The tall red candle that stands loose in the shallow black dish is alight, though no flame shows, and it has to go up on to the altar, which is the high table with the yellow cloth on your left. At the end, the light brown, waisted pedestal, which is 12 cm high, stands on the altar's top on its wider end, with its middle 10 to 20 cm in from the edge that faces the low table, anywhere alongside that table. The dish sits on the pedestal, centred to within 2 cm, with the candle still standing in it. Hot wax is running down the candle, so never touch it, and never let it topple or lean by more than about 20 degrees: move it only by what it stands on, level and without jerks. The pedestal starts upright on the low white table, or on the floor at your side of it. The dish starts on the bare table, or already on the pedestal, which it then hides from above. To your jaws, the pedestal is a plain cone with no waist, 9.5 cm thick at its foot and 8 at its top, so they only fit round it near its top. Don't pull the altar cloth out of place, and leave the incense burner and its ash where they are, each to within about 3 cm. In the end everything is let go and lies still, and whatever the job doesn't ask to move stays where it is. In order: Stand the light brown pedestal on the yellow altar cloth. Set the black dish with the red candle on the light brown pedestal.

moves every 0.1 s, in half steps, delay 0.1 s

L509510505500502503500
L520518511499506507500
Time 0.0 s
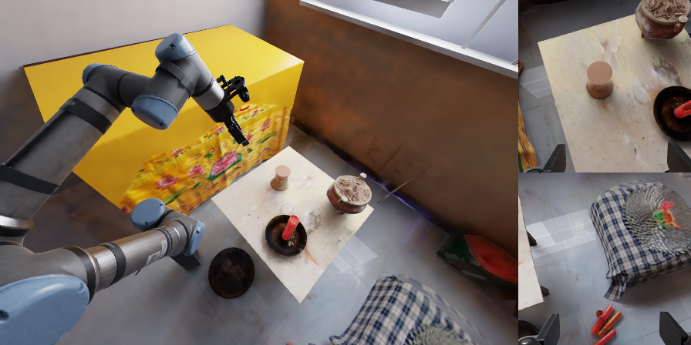C552 R563613206542589520541502409088 L494612371544588516539497408088

L547546528499512514500
L571572542497520523500
L602598562496528530500
L625620575495534537500
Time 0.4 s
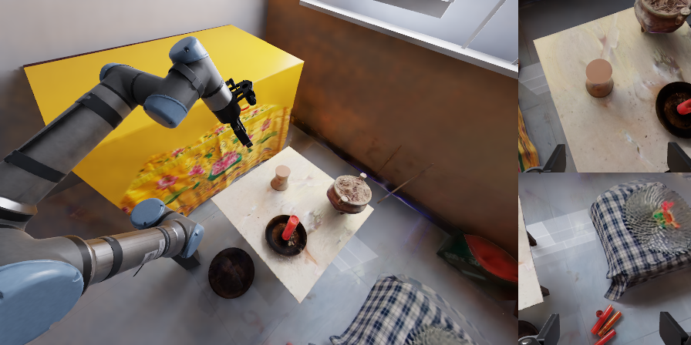C552 R563613206542589520541502409088 L499617373540591513535498406088

L641636583494538542500
L650646588495542545500
L650654588495542547500
L649660587495544547500
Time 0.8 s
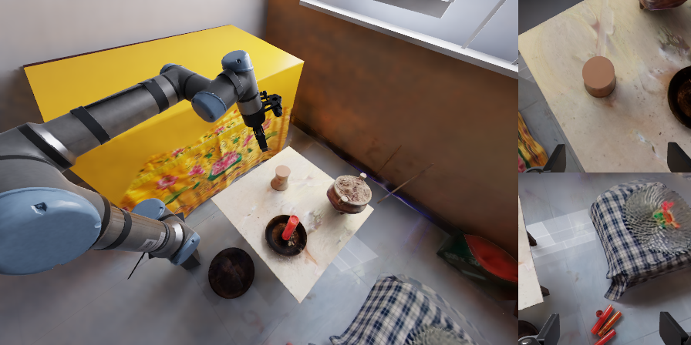C552 R563613206542589520541502409088 L514632383526596506520501402088

L632672576496542546500
L616682563495540545500
L586676543496530533500
L560666525498520522500
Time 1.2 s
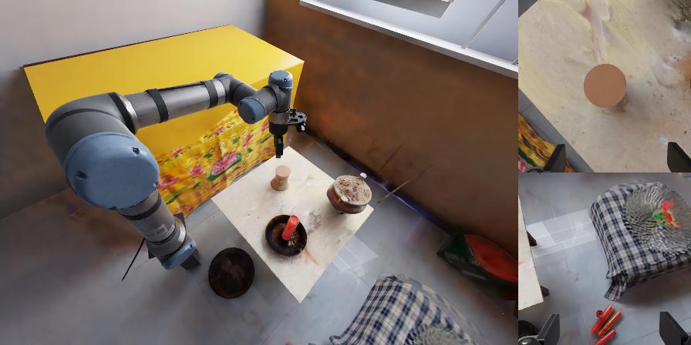C552 R563613206542589520541502409088 L531652393507600501503501400088

L538632513498512512500
L523602506501506506500
L512566502
L506540499
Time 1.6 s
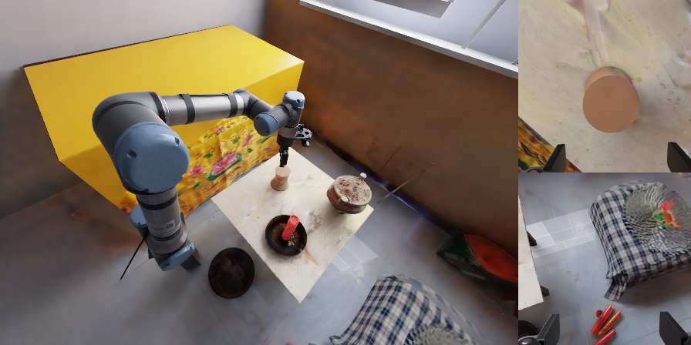C552 R563613206542589520541502409088 L536669395501600500496500400088

L503522500
L501512498
L501506498
L501504498
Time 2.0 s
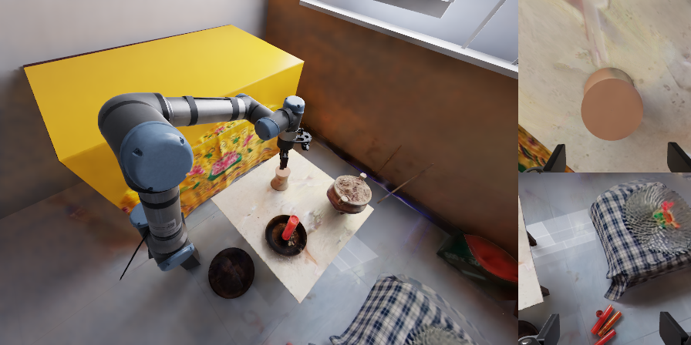C552 R563613206542589520541502409088 L537672395500600500496500400088

hold
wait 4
L503510503
L506522502
L512552502
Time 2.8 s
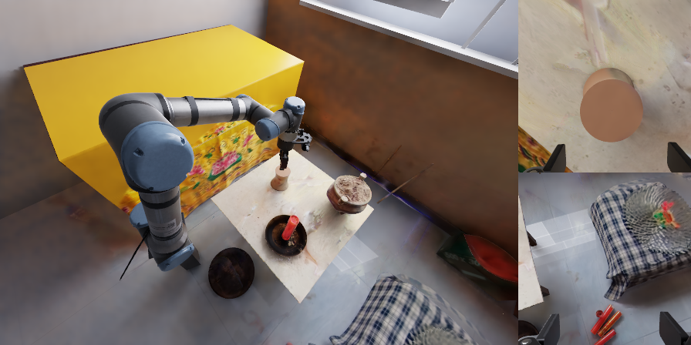C552 R563613206542589520541502409088 L537673395500600500496500400088

L517580501
L520596501
L520606501
L518598499
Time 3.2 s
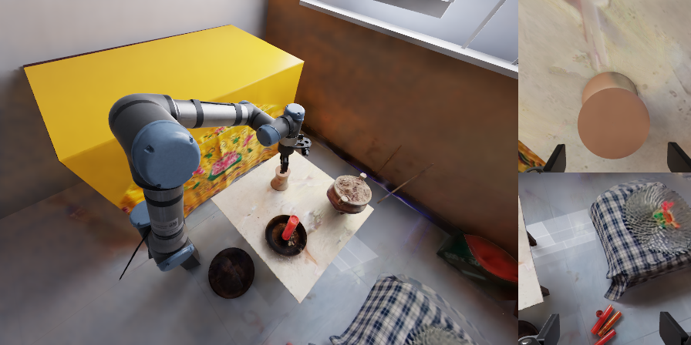C552 R563613206542589520541502409088 L539681395500600500496500400088

L516588500
L511566499
L508550499
L506532499
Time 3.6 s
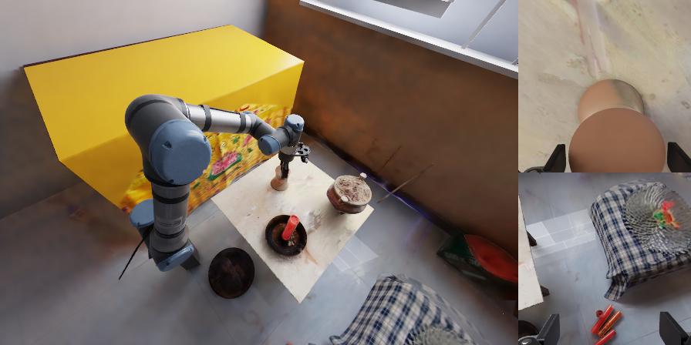C552 R563613206542589520541502409088 L541692395500600500496500400088

L503518500
L503506500500500500477
L500500500500500500477
L500494500500500500477
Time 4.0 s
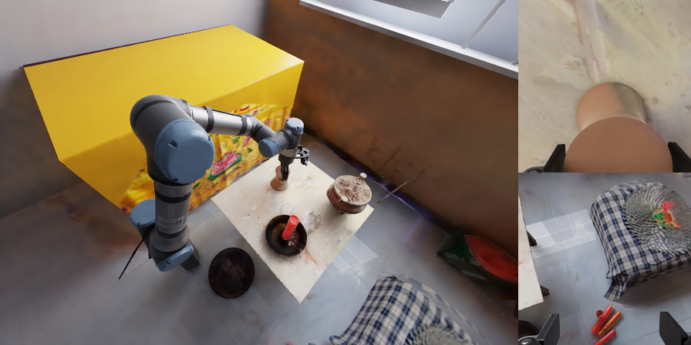C552 R563613206542589520541502409088 L541695395500600500496500400088

L500492500
L500490500500500500484
L500488500500500500485
L502488501500500500485
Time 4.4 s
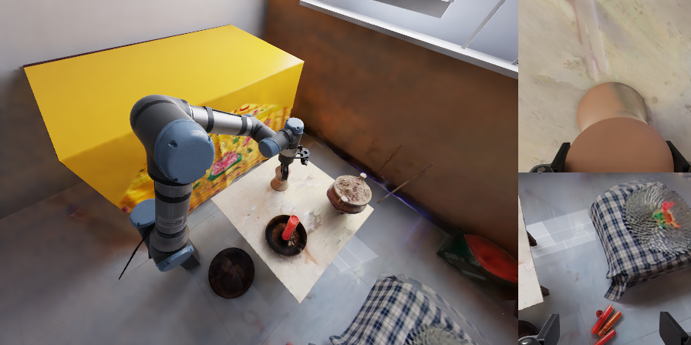C552 R563613206542589520541502409088 L541695395500600500496500400080

L502488501500500500485
L502490501
L502492501
L502492501
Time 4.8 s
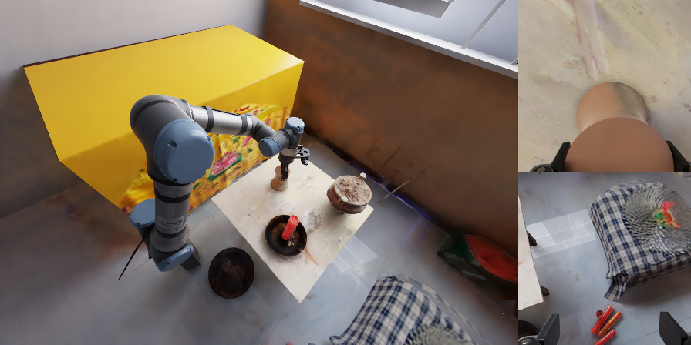C552 R563613206542589520541502409088 L541694395499600500496500400080

L502494501
L502496501
hold
hold
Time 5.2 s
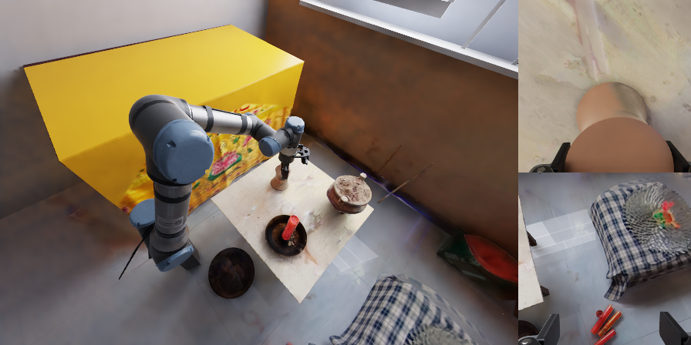C552 R563613206542589520541502409088 L541693395499600500496500400080

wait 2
L500484500
L500468500
L500422500
L500380500
L481338508500504500490
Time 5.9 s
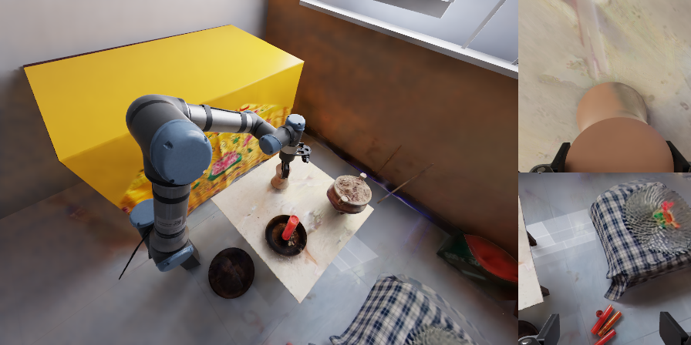C552 R563613206542589520541502409088 L542689395500600500496500400080

L463306517500510500490
L428292532500516500490
L398286546500520500490
L371290558500522500490
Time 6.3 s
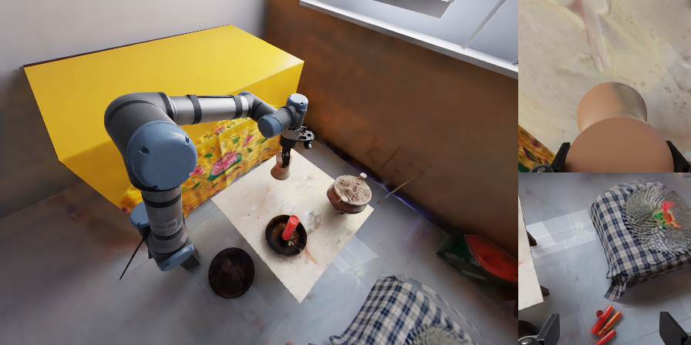C552 R563613206542589520541502409088 L538668397500600500492500400080

L351298567500522500490
L336306573500524500490
L328312577500524500490
L323316579500524500490
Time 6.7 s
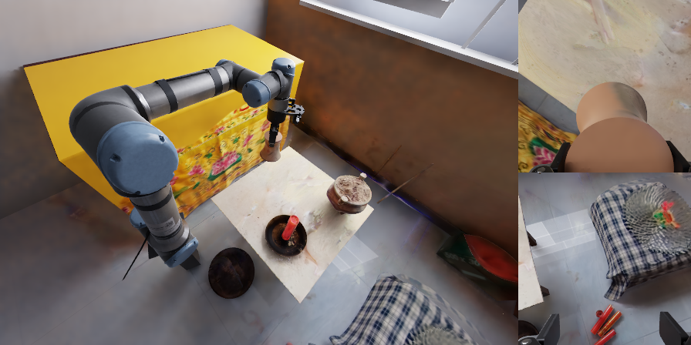C552 R563613206542589520541502409088 L521643405500600500483500401080

L319320580500524500490
L318322582500524500490
L315324582500524500490
L315326582500524500490
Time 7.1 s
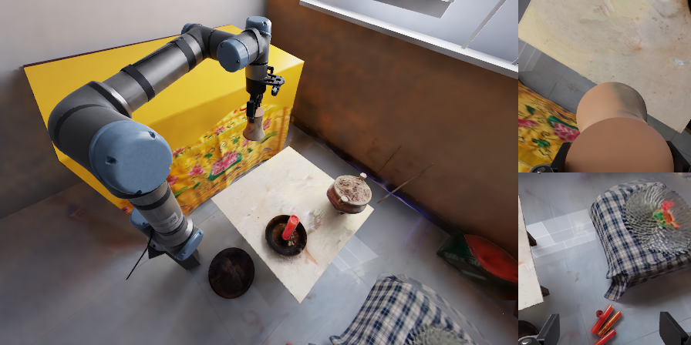C552 R563613206542589520541502409088 L500621415500600500473500404080

L314328584500526500490
L309336587500526500490
L305344592498526499490
L297368601497524500490
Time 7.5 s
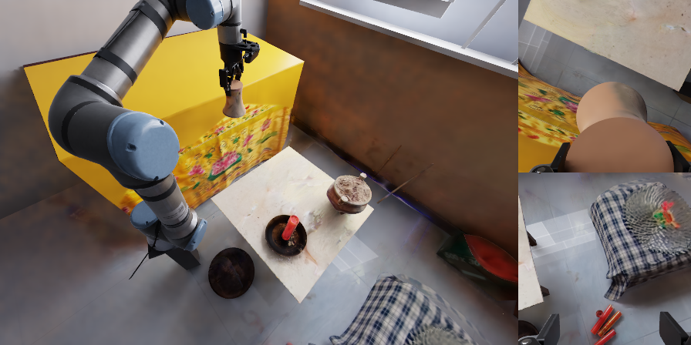C552 R563613206542589520541502409088 L478599426500600501463501407080

L290386608498524499490
L282420617500524500490
L279448625500524500490
L283482626500524500490
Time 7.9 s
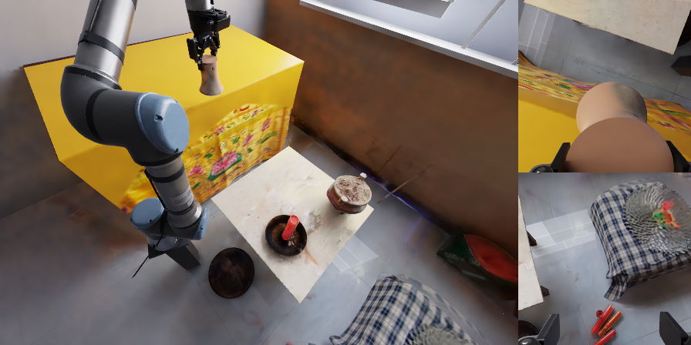C552 R563613206542589520541502409088 L453585439500600500453500411080

L291506625500524500490
L311532613498520499490
L333550602498518499490
L372572579498514499490
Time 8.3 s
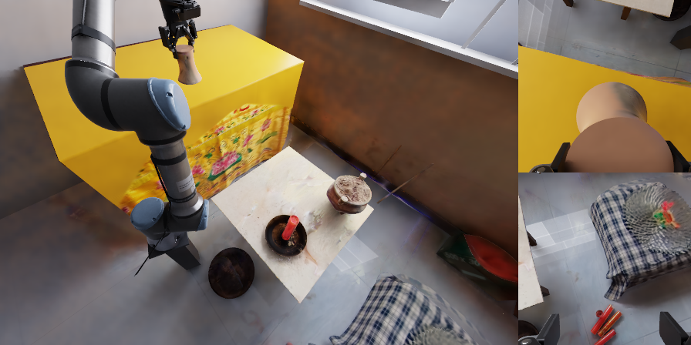C552 R563613206542589520541502409088 L428584454500600501445500416080

L407590558500512500490
L440596536500508500490
L465598521
L481578511
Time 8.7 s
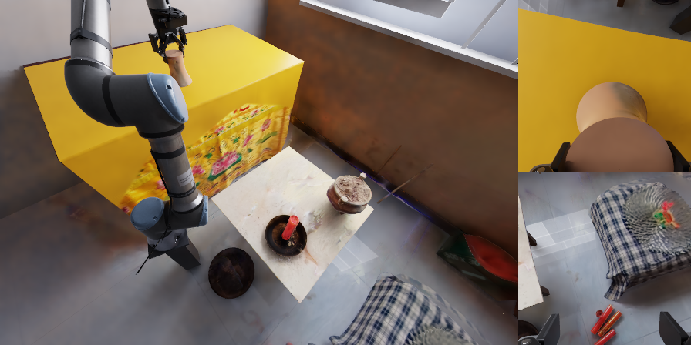C552 R563613206542589520541502409088 L415594462500600500441500419080

L492562504
L496542502
L497526500
L497514500
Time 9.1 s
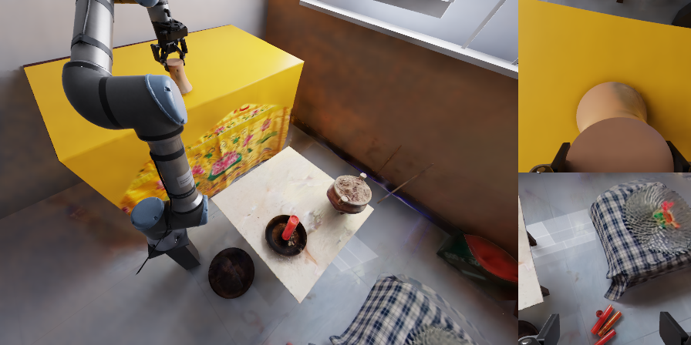C552 R563613206542589520541502409088 L414601462500600501440501420080

L497508500
L497504500
hold
hold
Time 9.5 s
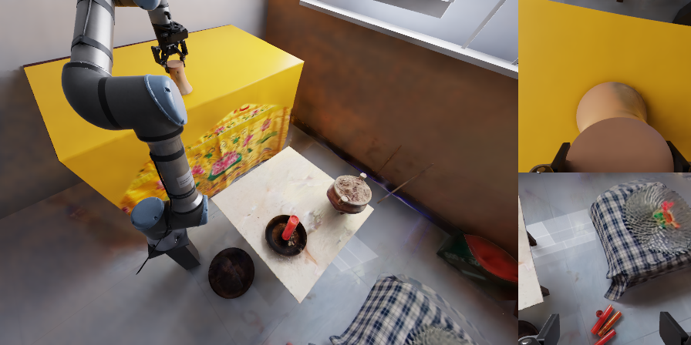C552 R563613206542589520541502409088 L414603462500600501440501420080

hold
hold
L500500500497500500514
L500498500497500500507
L501498498497500500507
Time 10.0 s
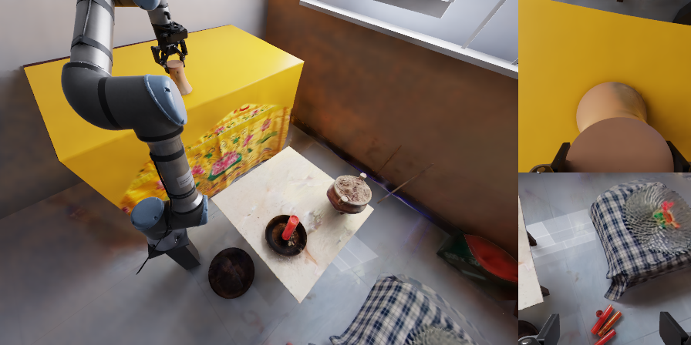C552 R563613206542589520541502409088 L413603462500600501440501420080

L501498498500500500507
L503482500500500500507
L502464501
L507438498
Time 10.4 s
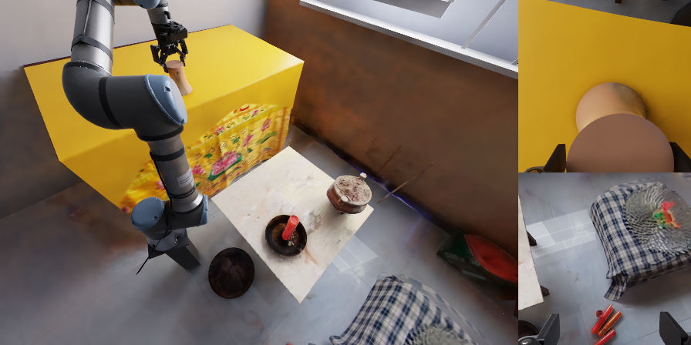C552 R563613206542589520541502409088 L413602462500600500440500420087

L509418495501504498500
L531430474499510494500
L552450455499518489500
L590492421498530480493
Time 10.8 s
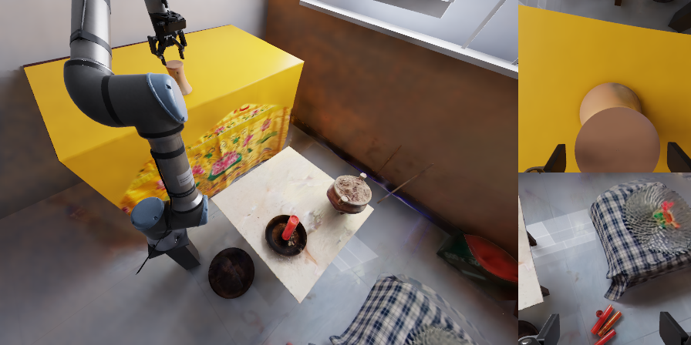C552 R563613206542589520541502409088 L415594461501600500439500421087

L619526393497540475493
L643558371497548469485
L658582358498554465485
L663598352497558462480
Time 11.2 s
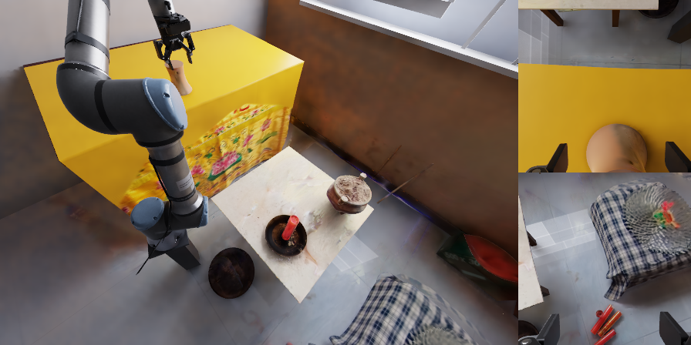C552 R563613206542589520541502409088 L427596450510599497428505431082

L667608350497560459484
L667616347497564459479
L667620347497564459484
L666622349496566458478
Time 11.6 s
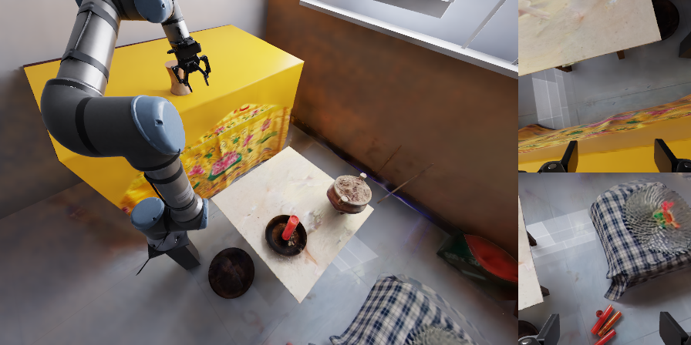C552 R563613206542589520541502409088 L447608432525596491415517450067

L666622349497568456483
L665624350495568455478
L663624349495570455483
L663626349495570455478
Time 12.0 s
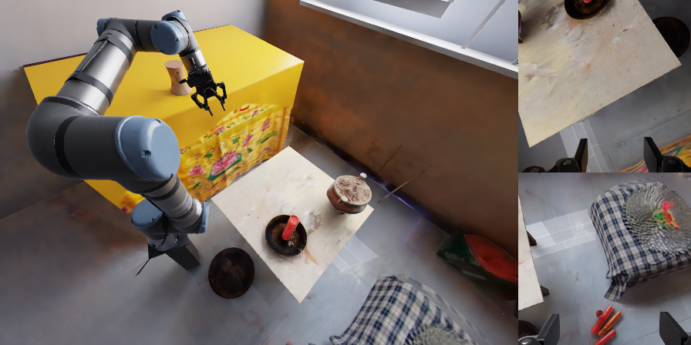C552 R563613206542589520541502409088 L467623414537591480409532475050

L662628351496572453484
L661630352495572452486
L659634354495574452491
L658640358495576449494
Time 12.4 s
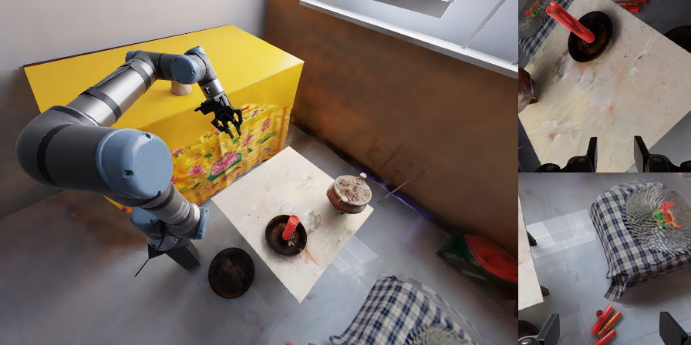C552 R563613206542589520541502409088 L487638397546582465413549501033

L657646362495576449500
L654656373495578449500
L650664382495578449500
L636678404495578449500
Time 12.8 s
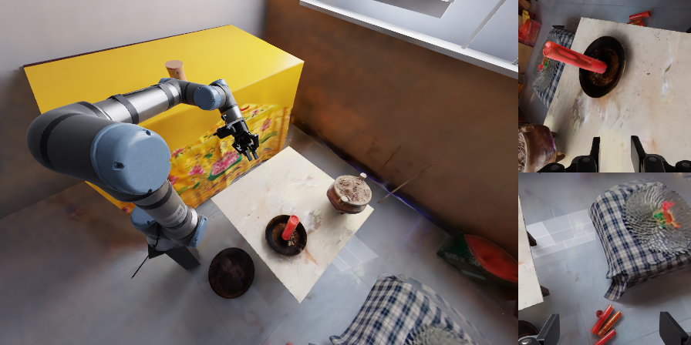C552 R563613206542589520541502409088 L506656381547571448429566526030

L623692427493578448500
L610696434493578448500
L600698434493578448500
L586670423496560461500
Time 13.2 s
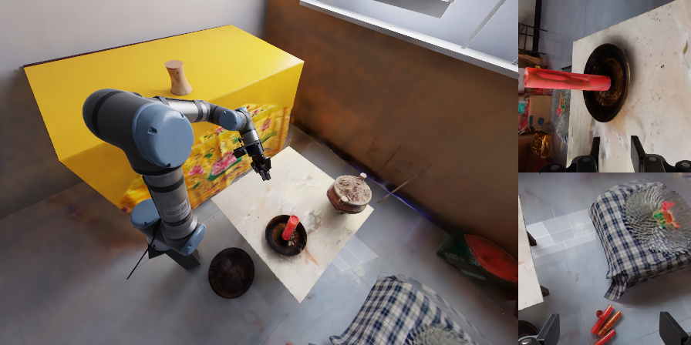C552 R563613206542589520541502409088 L521678371541560431456579543030

L571644408497544472500
L553604415498526483500
L539574426499514489500
L524546448499506494500
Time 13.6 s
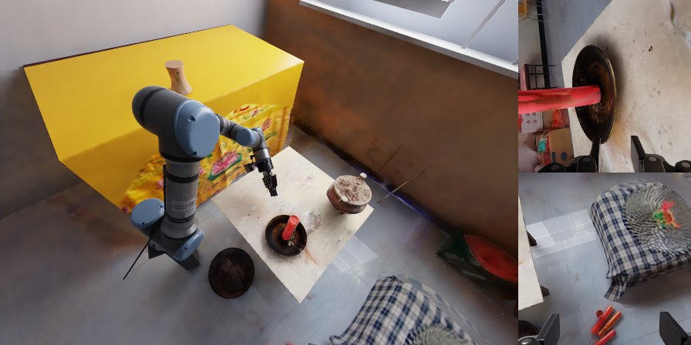C552 R563613206542589520541502409088 L531696362533554422477584548030

L514526467
L508514481
L503506490
L502502494
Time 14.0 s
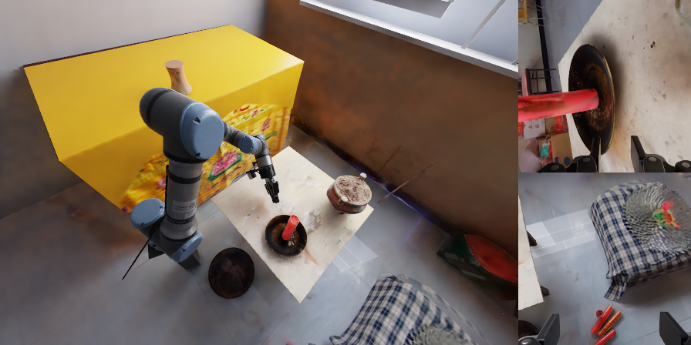C552 R563613206542589520541502409088 L533700357532553422479585549030

hold
hold
hold
hold
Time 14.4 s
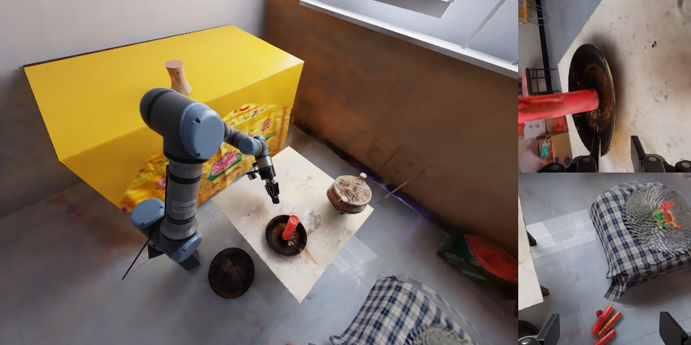C552 R563613206542589520541502409088 L533700356533553422480585549030

hold
L498504493
L495508481
L501524457
L506538435
L516546423
L523552418
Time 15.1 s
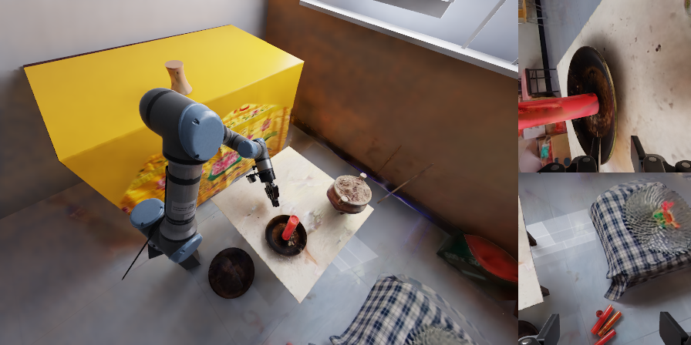C552 R563613206542589520541502409088 L533703352533553422480585549030

L523550424500502500490
L522546431500502500490
L517536447500502500490
L514528460
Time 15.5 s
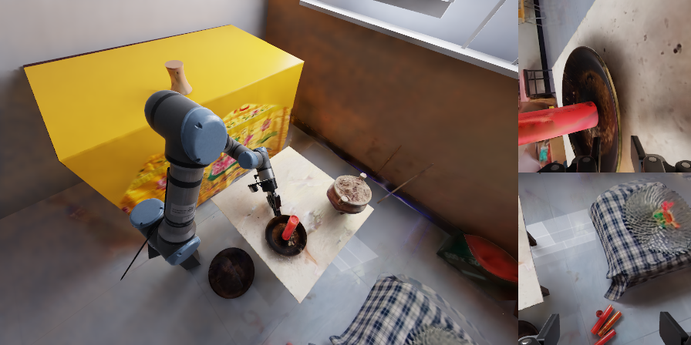C552 R563613206542589520541502409088 L536708343533553422480585549028

L510518475497500500487
L505512484497500500493
L502506491496500499487
L501504496494500498487
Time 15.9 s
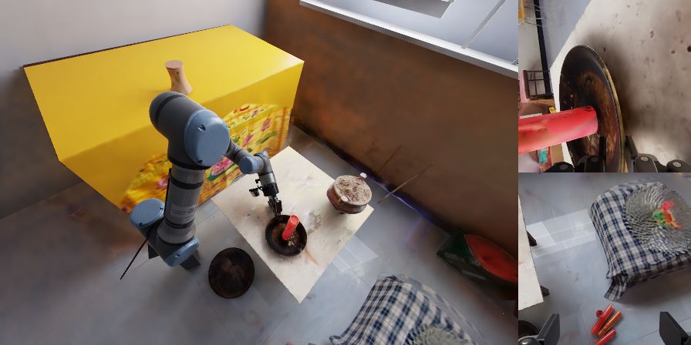C552 R563613206542589520541502409088 L537711339532553421480585549018

L500502497493500497490
L500500500490500497494
L502498501490500497490
L502498501490500497493
